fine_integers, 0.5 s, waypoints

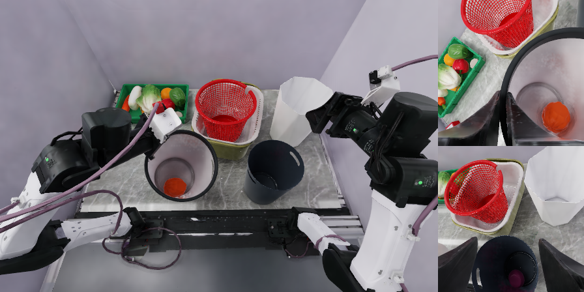R 211 -279 464, 94 14 -31, 7 -97 -24, 77. L 187 138 405, 69 -57 -45, -72 -58 -37, 9. Camera -124 6 864, 51 -2 -86, -1 -100 2
21093,-27927,46446,-23647,1227,-16809,7679,18745,13796,40543,21678,-13563,15682,902

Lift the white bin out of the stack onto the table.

20927,-27913,46541,-23606,1214,-16869,7776,22886,9376,34796,20757,-11561,14168,0
